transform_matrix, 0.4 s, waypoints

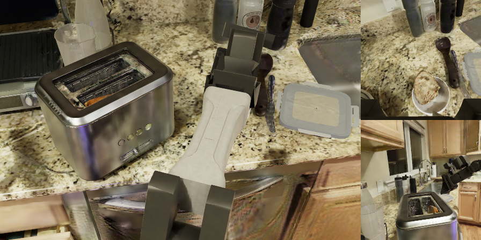R 491 -197 155, 83 -18 -52, -32 -93 -19, 39. Camera -116 -11 711, 69 -10 -71, -15 -99 0
matrix: 0.451 -0.322 0.833 0.491 -0.324 -0.928 -0.183 -0.197 0.832 -0.187 -0.523 0.155; gripper: 0.039

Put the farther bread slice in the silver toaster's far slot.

matrix: 0.480 -0.666 0.571 0.497 -0.492 -0.743 -0.454 -0.250 0.727 -0.063 -0.684 0.116
